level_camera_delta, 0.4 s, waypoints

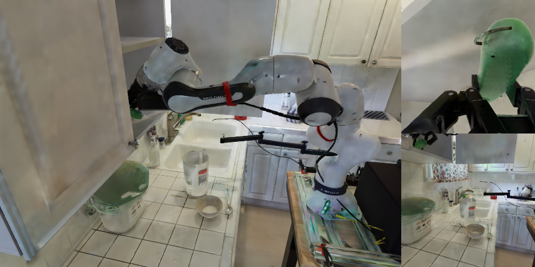R -278 313 849, -62 69 37, -68 -25 -69, 38. Camera 856, 0 44 90, 100 0 0

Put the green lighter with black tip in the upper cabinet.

R492530502502500497462
